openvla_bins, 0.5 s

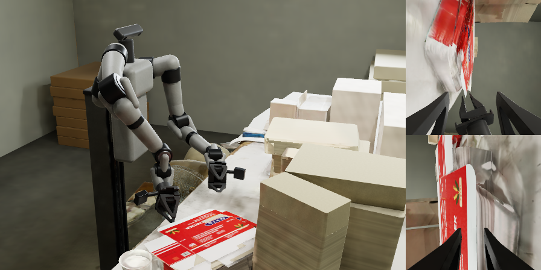R -99 266 1506, 27 63 -73, -24 77 58, 22. L 60 180 1697, 7 37 -93, 5 -93 -37, 49. Camera 841, 0 -94 -34

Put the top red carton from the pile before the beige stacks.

147 106 100 128 128 128 61 128 128 128 128 128 128 140
